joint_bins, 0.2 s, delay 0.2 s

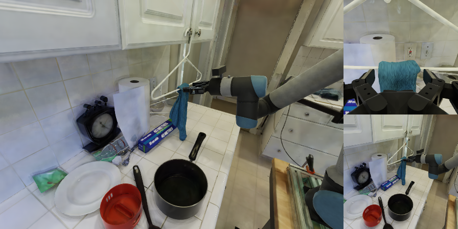R joints -210 -75 130 -218 -66 -7, 620 -94 294, 96 -10 -27, -10 -99 0, 85. Camera 387 527 530, 39 -77 -51, -87 -48 7

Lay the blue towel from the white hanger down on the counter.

129 130 126 128 127 128 255
